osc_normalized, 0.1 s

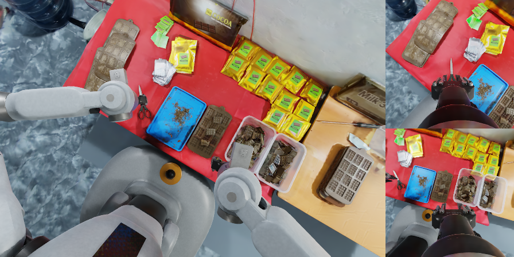R 356 -140 152, 13 4 -99, 26 -96 0, 45. L 389 243 37, 12 9 -99, 63 -77 1, 35. Camera 355 -19 895, 6 3 -100, 50 -87 0

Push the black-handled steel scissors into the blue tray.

[0.000, 0.000, 0.000, 0.000, 0.000, 0.000, 0.11, 0.000, -0.019, -0.016, -0.016, 0.019, 0.022, 0.32]
